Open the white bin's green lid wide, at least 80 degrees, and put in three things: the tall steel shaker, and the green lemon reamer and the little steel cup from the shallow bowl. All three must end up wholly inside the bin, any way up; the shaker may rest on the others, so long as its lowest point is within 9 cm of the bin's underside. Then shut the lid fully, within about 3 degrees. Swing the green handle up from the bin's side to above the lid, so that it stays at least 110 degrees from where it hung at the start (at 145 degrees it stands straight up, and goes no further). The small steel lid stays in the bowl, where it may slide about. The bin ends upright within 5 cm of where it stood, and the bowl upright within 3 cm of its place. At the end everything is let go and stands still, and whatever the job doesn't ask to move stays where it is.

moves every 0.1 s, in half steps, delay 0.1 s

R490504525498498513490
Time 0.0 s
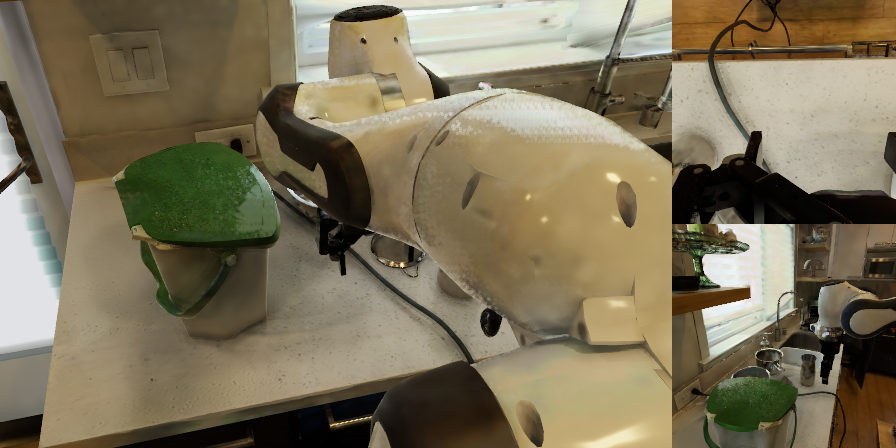C541 R516647395508600497402508480084e531560280

R479508549497496528490
R469512577495494541481
R465514596493492547489
R464514607492490549480
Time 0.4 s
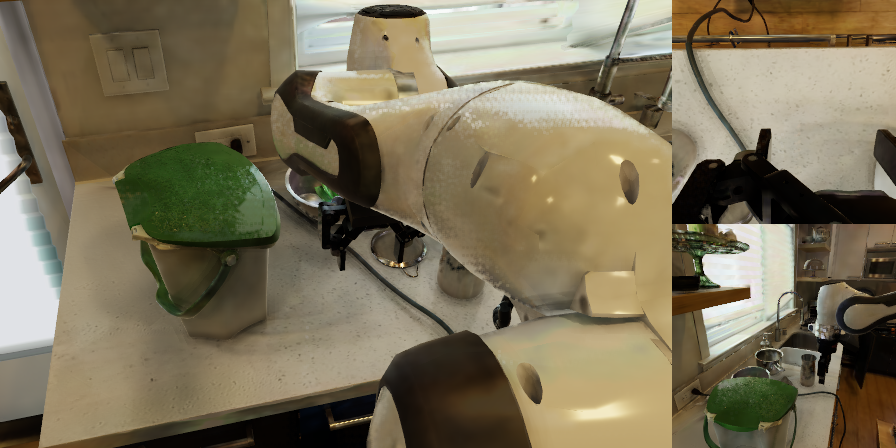C541 R513648399495600497403495478068e532560284

R461516612492490549489
R460514614492490549479
R458514616492490549488
R460512614492488549479
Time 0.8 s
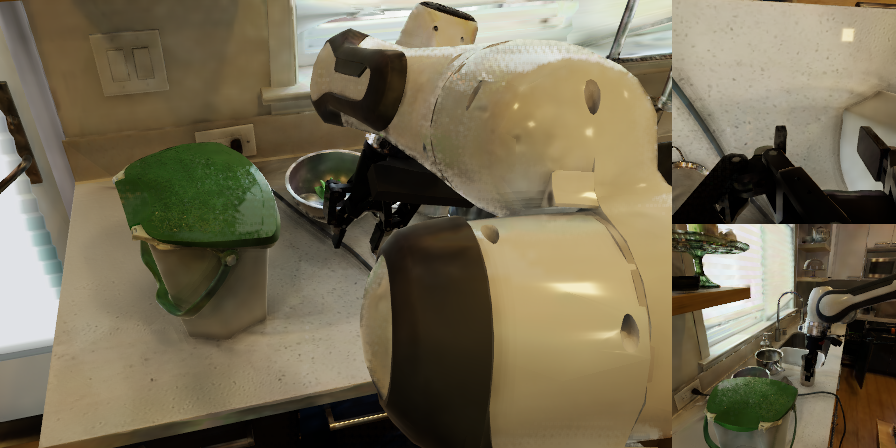C541 R508651412470595494408470475048e531559300

R460510610490488547487
R460508610492486549478
R463508609492486549486
R476504584494490535489
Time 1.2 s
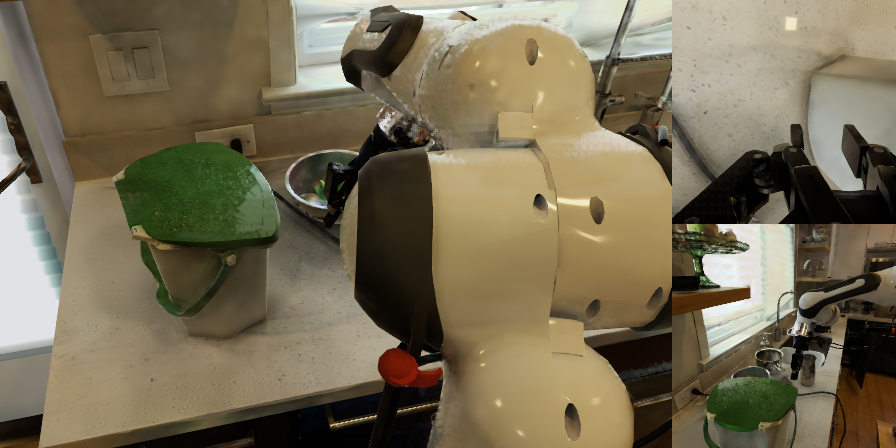C541 R501653426448585489419447473028e529562318

R483504579495490531484
R484500570496490529489
R482494566496492529492
R488496558497492525500
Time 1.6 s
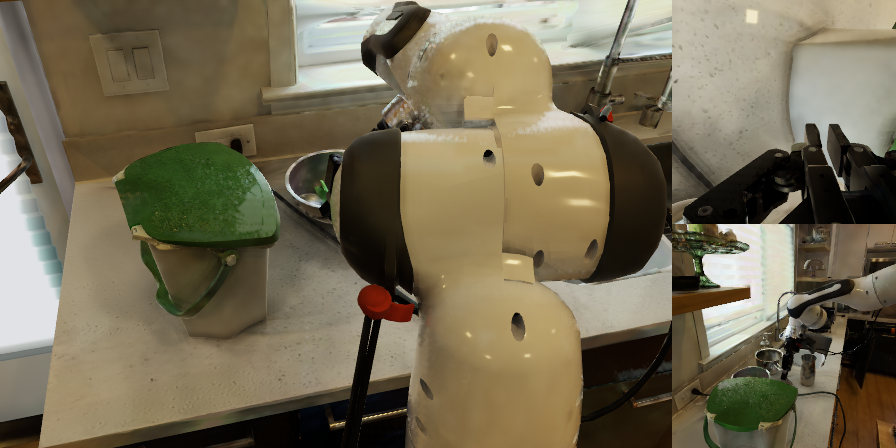C541 R498655435436575485430435472009e528567332

R491496550496494522491
R490496545499494519491
R491494540500494517493
R491492536500494517500
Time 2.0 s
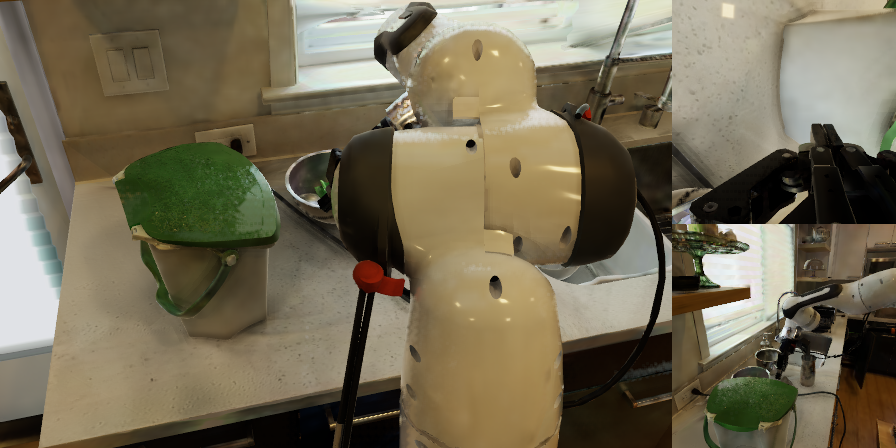C541 R496656441430569483436428472000e528572340

R491492533498494516500
R492492531498496516500
R492492531498496516500
R496492526501496513500
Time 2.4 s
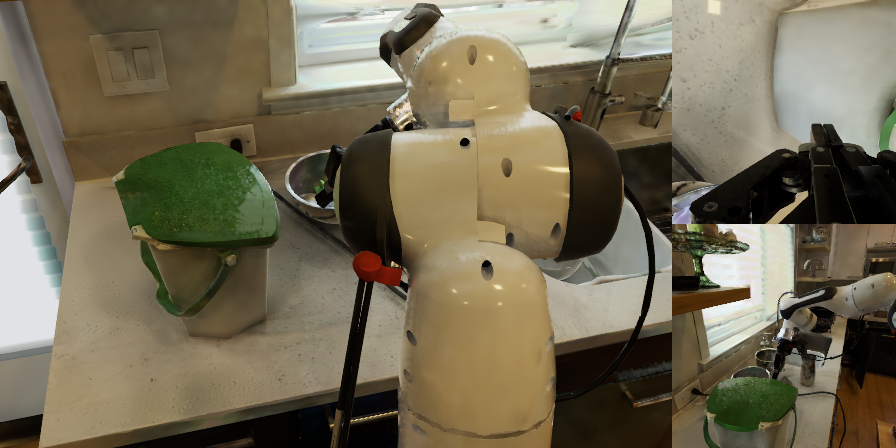C541 R495656444426565481441424472000e528575344

R498492520500496510500
R498490516500496507500
R499488512501496506500
R497486510501498506500
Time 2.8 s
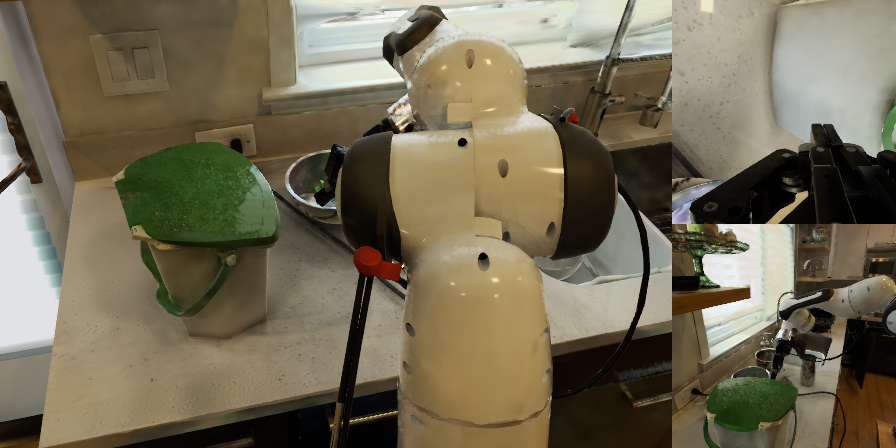C541 R495657446425563481443423472000e529577347

R499488509501498506500
R500490507
R501496506
R501500506
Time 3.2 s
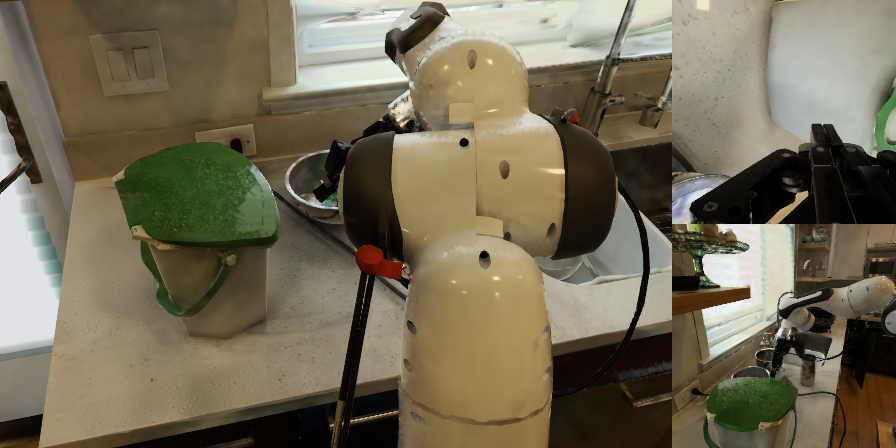C541 R494655446424562480444422471000e529577347

R499500502
hold
hold
hold
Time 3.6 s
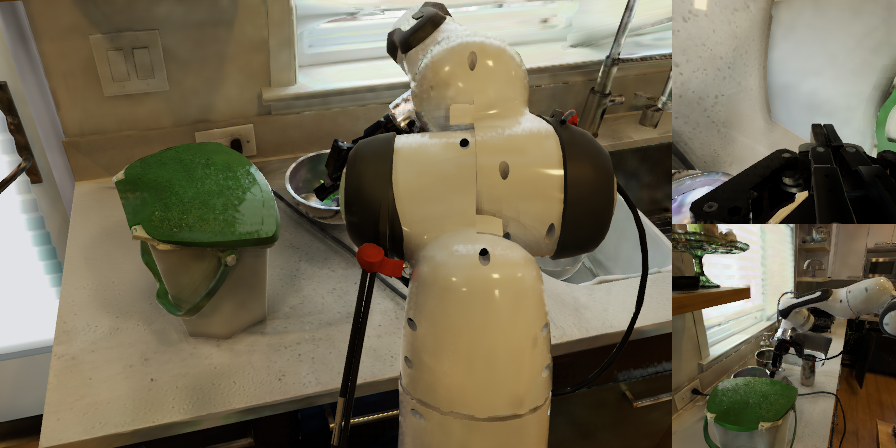C541 R494655447423561480445422471000e529578348

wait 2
R475506494494496501500
R448514490489492502500
R425522488484488501500
R412530488480486500500
R418528487482488497500
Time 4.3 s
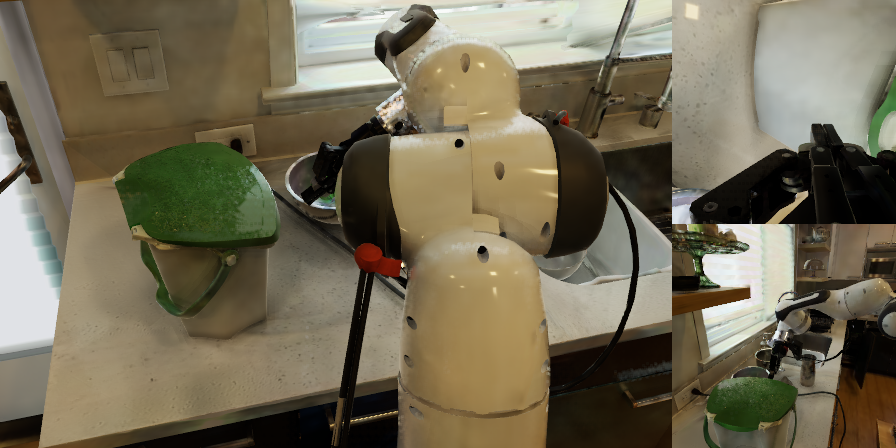C541 R488656445423559474448419472000e528579350

R429522488485492497500
R443512486489494495500
R451502482492496494500
R469482488494498495500
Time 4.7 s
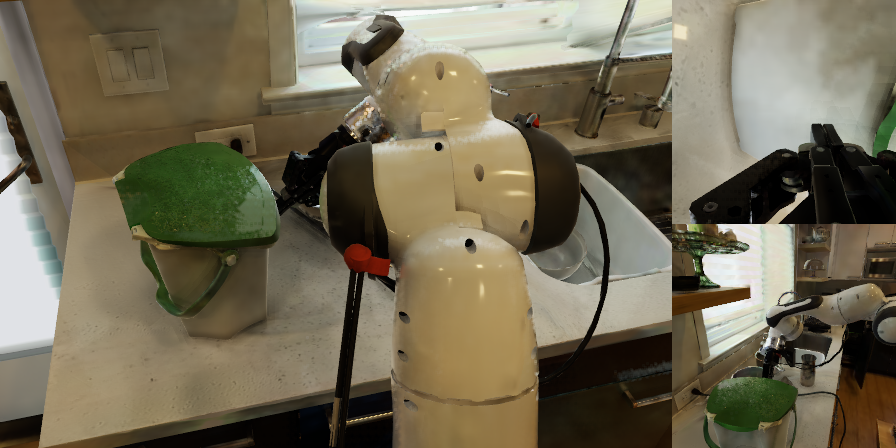C541 R476659442425556466450417473000e525582353

R486466492496500495500
R500454497496500495500
R505446496496502495500
R508442496496502495500
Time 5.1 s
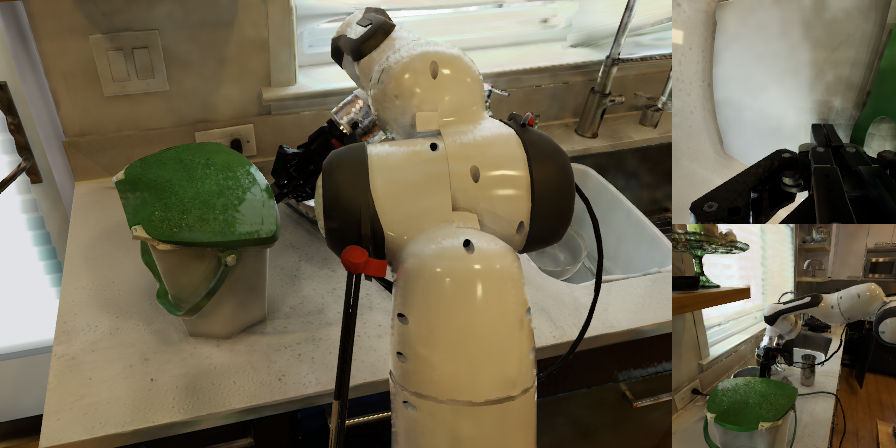C541 R473655442425556464451417474000e524582352

R509440494498504496500
R509430491501506496500
R507418490502510497500
R500400483504514498500
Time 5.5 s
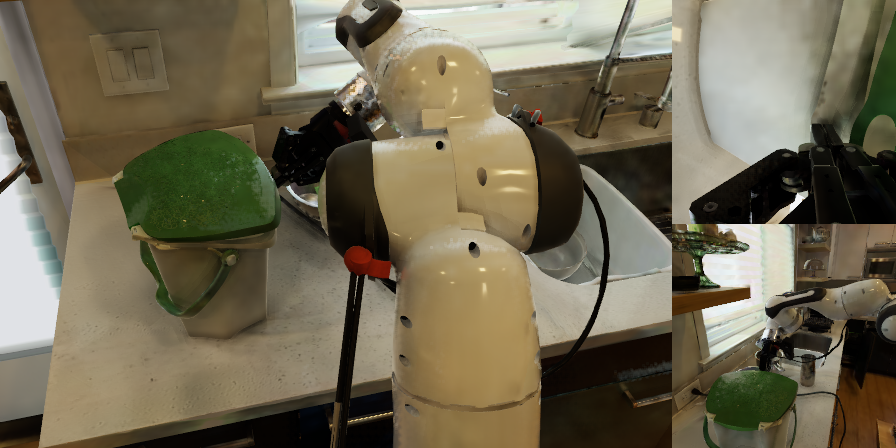C541 R474647442425556466450417473000e525580350

R495384476504516501500
R483376466507520500500
R472376457509522501500
R456382451510524500500
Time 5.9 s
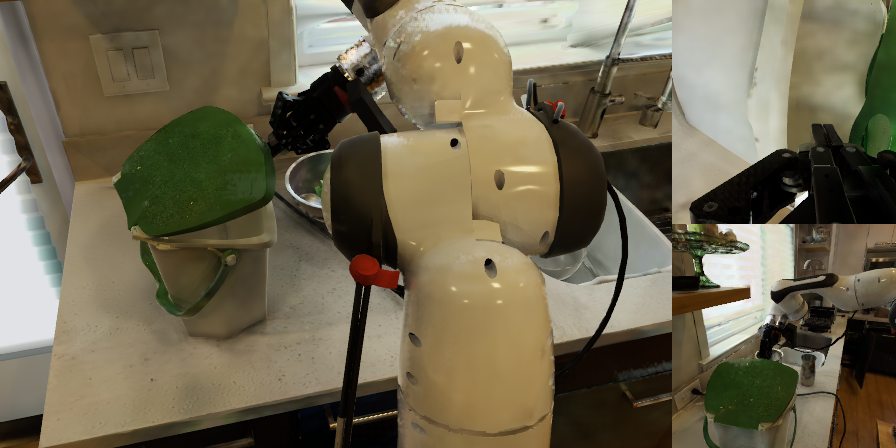C541 R473630442423557472450418472000e526574343

R443390446511524498500
R430398440510522497500
R425406436508520496500
R422422434505516496500
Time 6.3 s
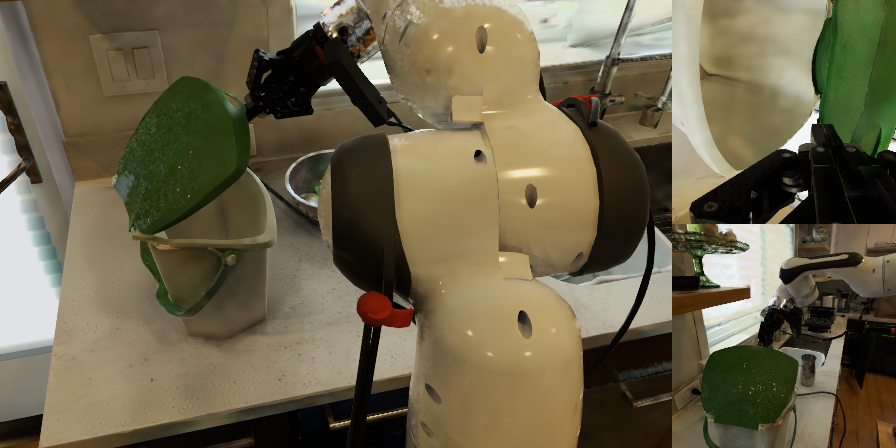C541 R465612437421559482447420471000e526566330

R422436434504514495500
R425454436505512494500
R428466438504510491500
R432478441505510489500
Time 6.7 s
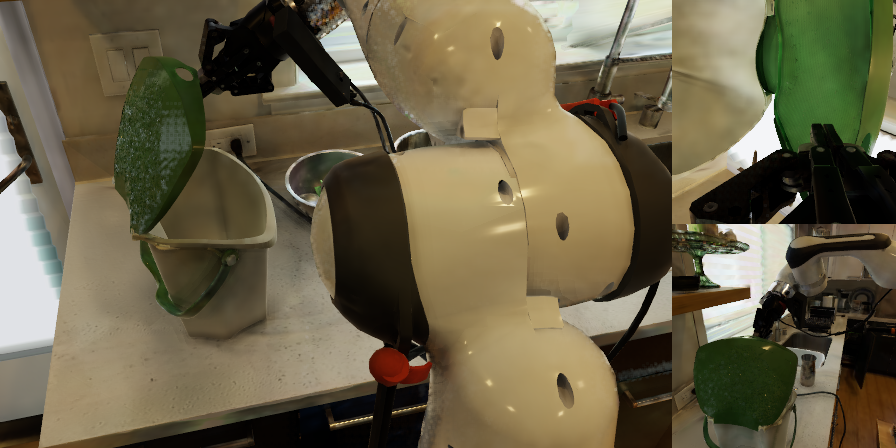C541 R452599428421559487446421470000e525562319

R433486442505510486500
R434494445505510486500
R434498448505510486500
R456506461505508489500
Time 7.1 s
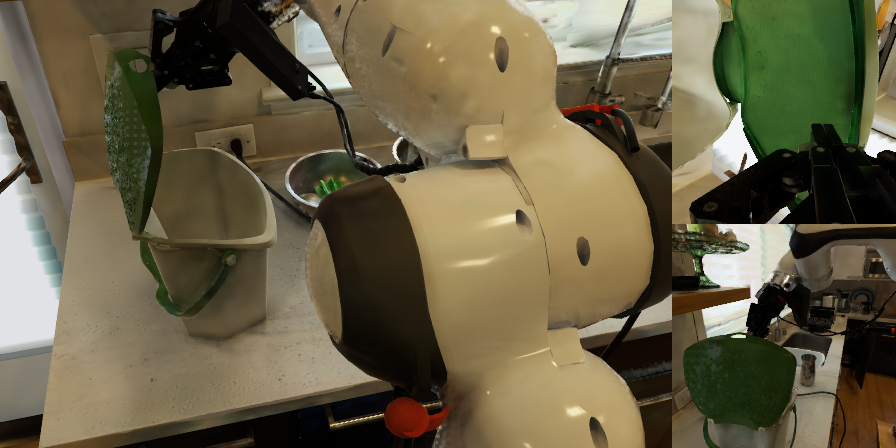C541 R440594421422562489443423470000e524561313

R463512466505508489500
R468516472505508489500
R470518473505510489500
R475518477504508491500
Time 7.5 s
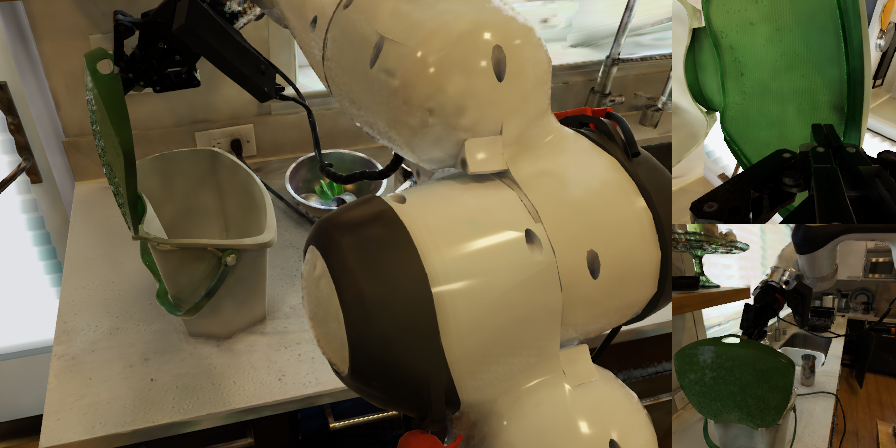C541 R432593416423564491442425468000e523560309

R479518478504508491500
R486518482504508491500
R489518485504508491500
R491516486503508492500
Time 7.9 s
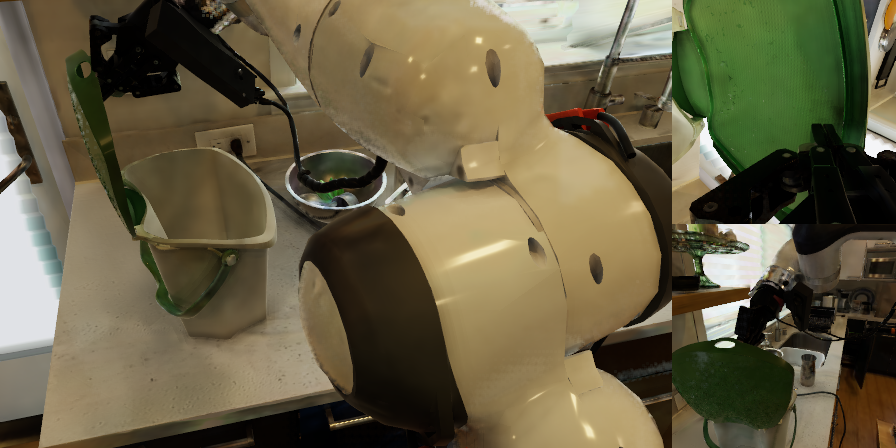C541 R427593414424565492441426468000e523560308

R493516485503508492500
R493516485503508492500
R493516485504508491500
R498516489503506492500
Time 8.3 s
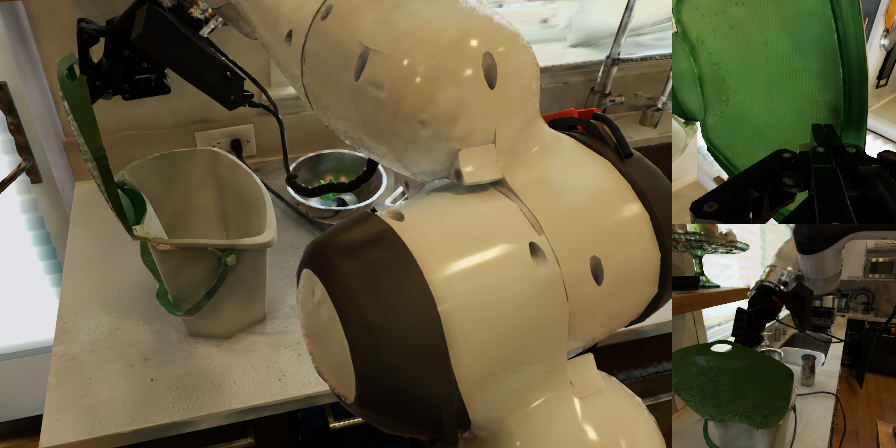C541 R424593412424565493440427468000e522560307

R501516491503506492500
R506516495503506492500
R510516497503508492500
R510516497503508492500
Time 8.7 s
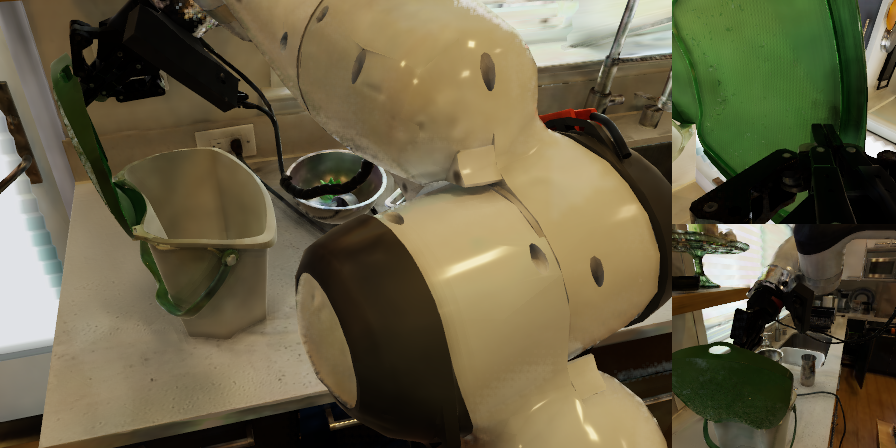C541 R423593411425565493440427468000e522560307

R508514496503508492500
R507512493502506494500
R505506494
R505504496
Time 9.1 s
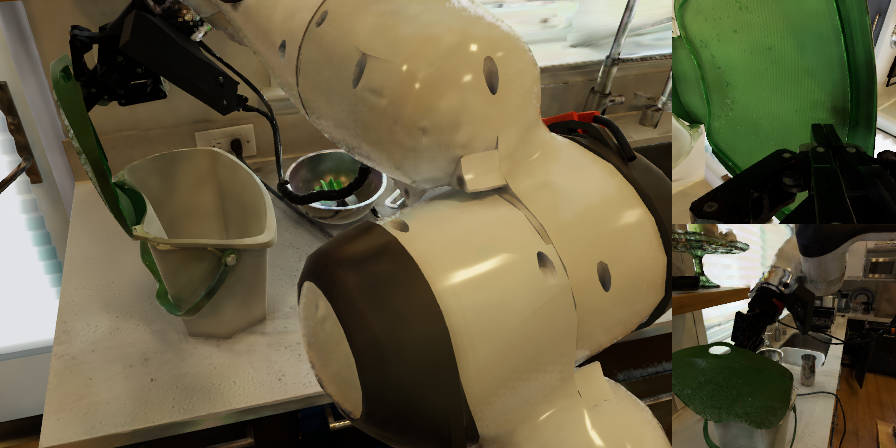C541 R424595411426568495437429469000e523559305

R504502501
hold
hold
hold
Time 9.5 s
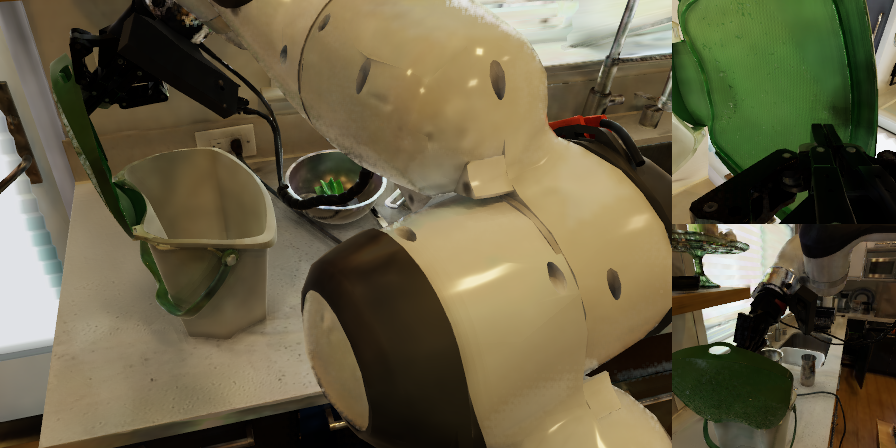C541 R424595411427568496436430469000e523559304

hold
hold
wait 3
R521506508
R547512517
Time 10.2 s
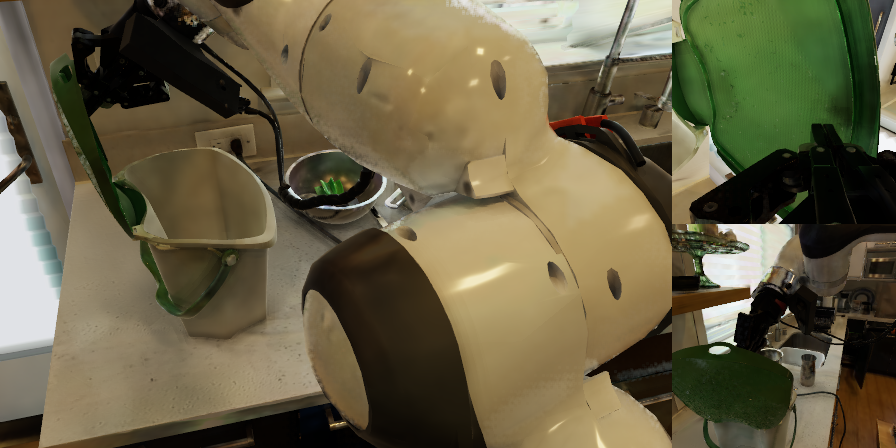C541 R425595411427568497436430470000e523559304

R572522523504500495514
R586528525507500490500
R592532522509500484507
R592532520512502479500
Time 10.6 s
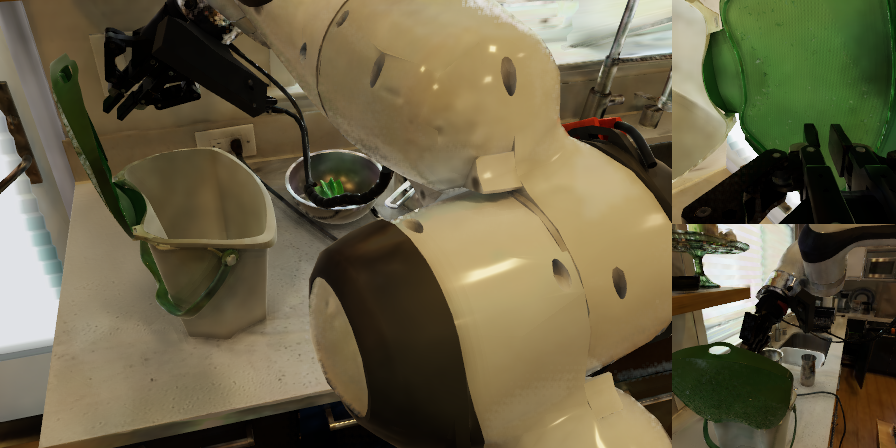C541 R434598416429570500433432470012e524559304

R592530517515504476504
R592530517516504475507
R591532521518506476511
R590534526519508474500
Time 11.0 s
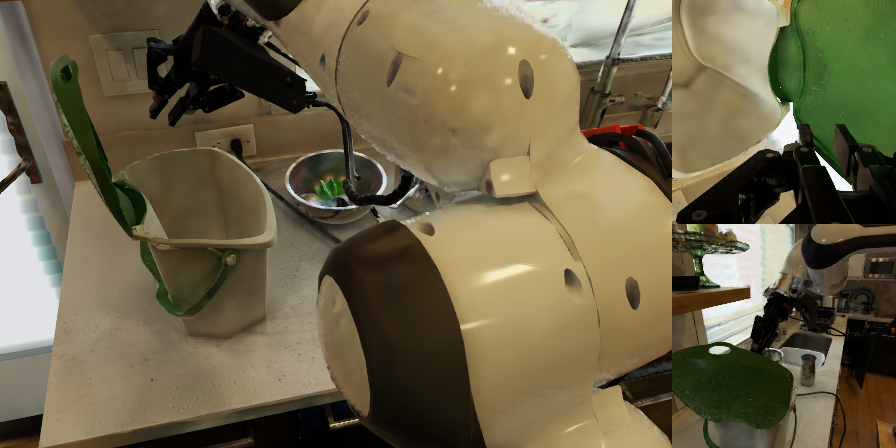C541 R447603421438578506424443468017e526559303

R587538530518508476509
R584540531516506475500
R580544536513506475506
R577546541512506477500
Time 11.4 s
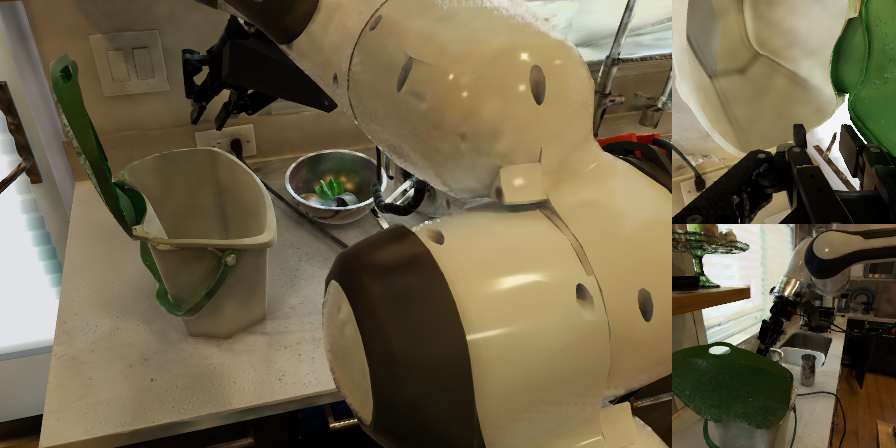C541 R459609427450585515416456468026e526559301

R573548545511506478500
R569552552510506480500
R562556557507504480500
R560558561504504481500
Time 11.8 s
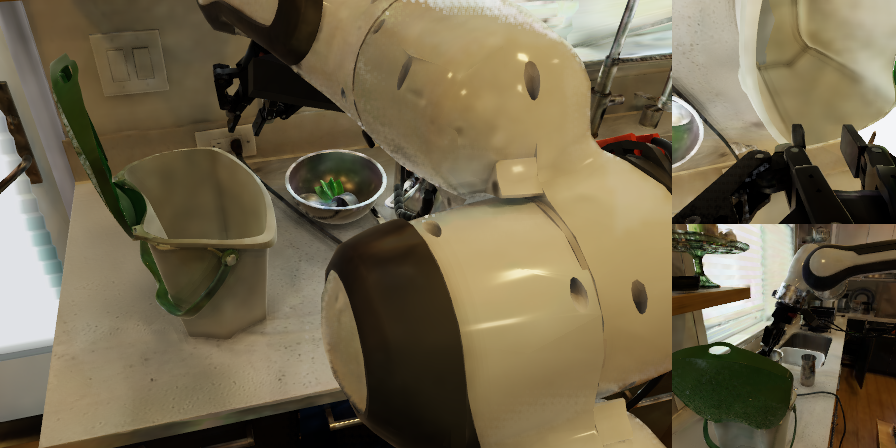C541 R470615433461589521410468470028e526559303

R558558564504504481500
R558556567504504481500
R556552570503504482500
R555550571503506482500
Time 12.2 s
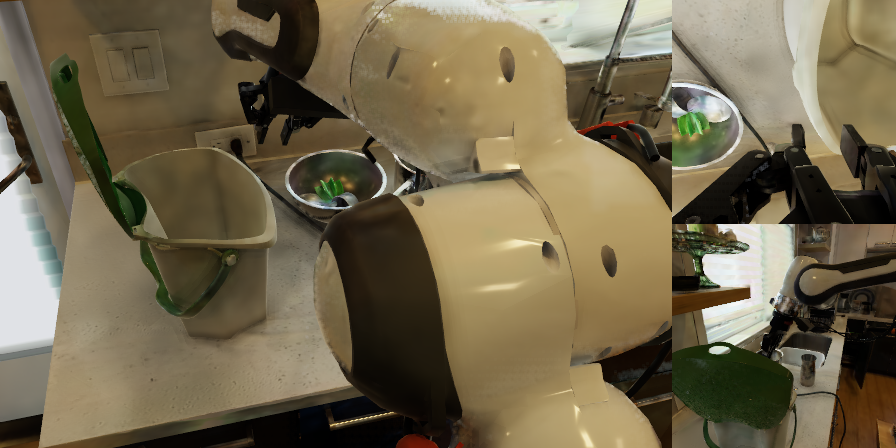C541 R479625441471593524407478472028e525560308

R555548574503506482500
R555550574503506482500
R554550576502506484500
R553550577501506486500
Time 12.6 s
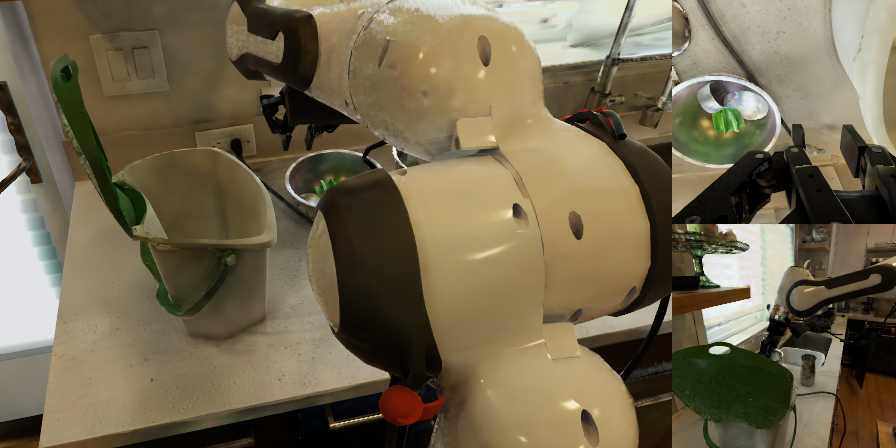C541 R488633450480595526404487474028e524561315

R547550581501506488506
R545550584500506490506
R538550587497506493510
R536552590495504494506
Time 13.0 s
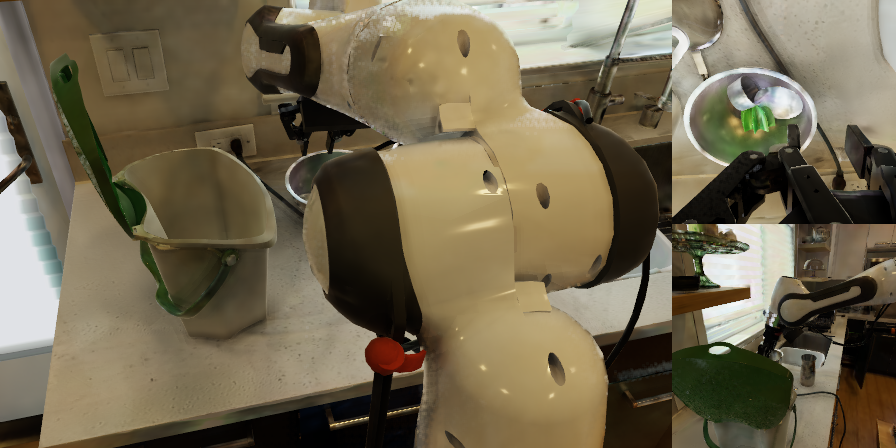C541 R495641459487596526403494476035e523564324

R531552594492504497512
R527552596491502499508
R523552595489502502515
R521552594486500505509
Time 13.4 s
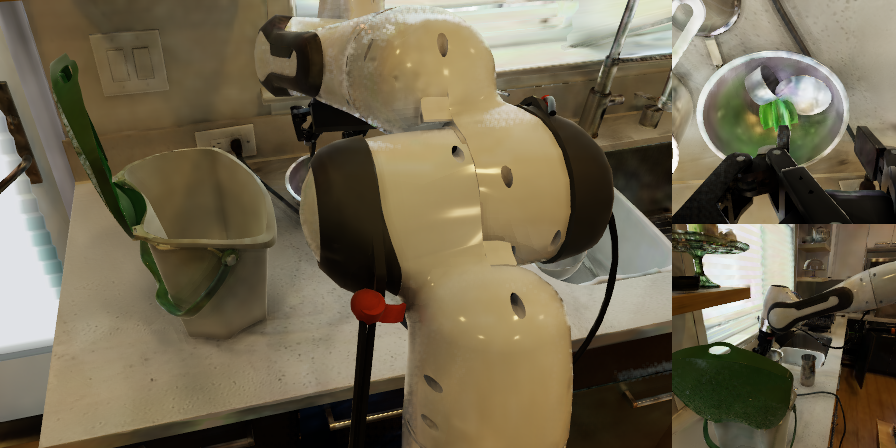C541 R499649470490597524402495479049e522570337

R518552594485500507515
R515552592487498508508
R506536574491496509507
R498538560493496510500
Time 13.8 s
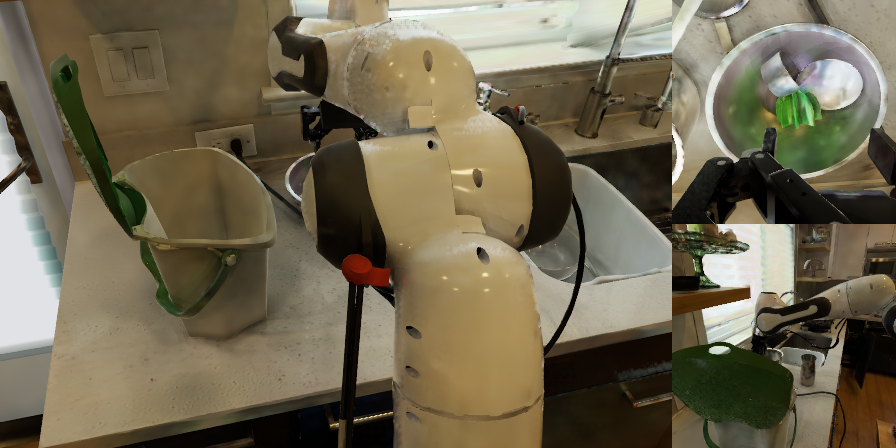C541 R503658481491598519402495481065e522580350

R495536548493496510500
R492534541493496510500
R493528534495496511500
R493524527495496511505
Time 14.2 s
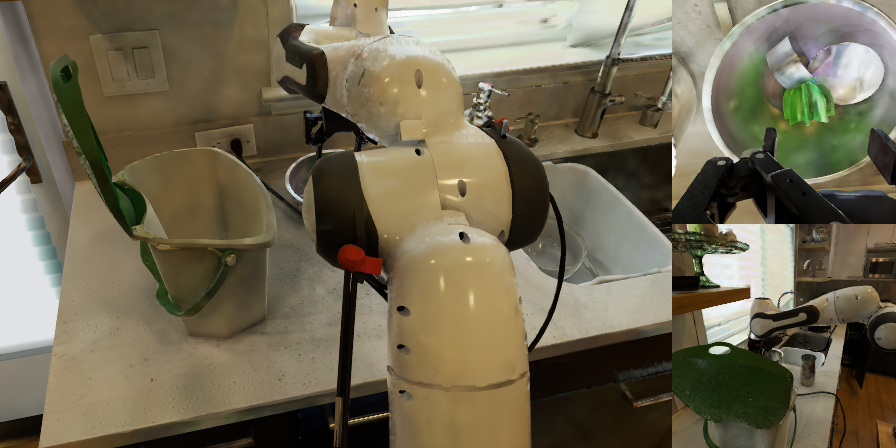C541 R503664487491598516402494481065e521587357

R493520520496496512505
R494516515497496510500
R493514513497496510500
R492512511497498510500
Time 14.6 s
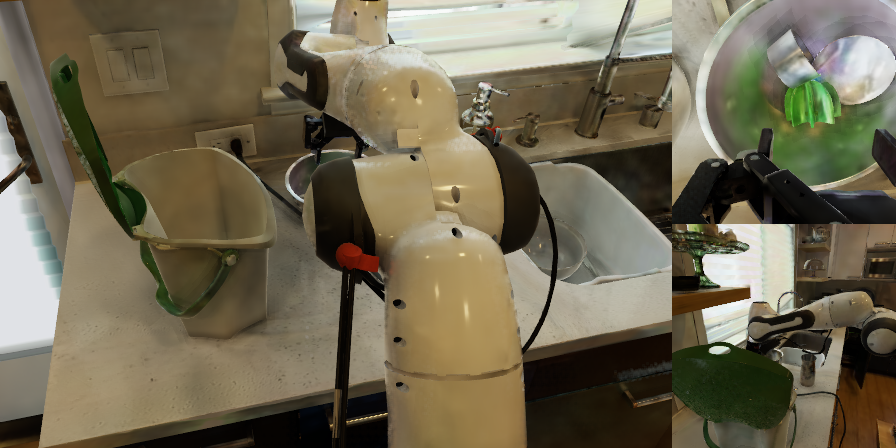C541 R503669490490598515402493481070e521591360

R492512511497498510500
R491514513497498510500
R492508511499498509500
R491504509500498510500
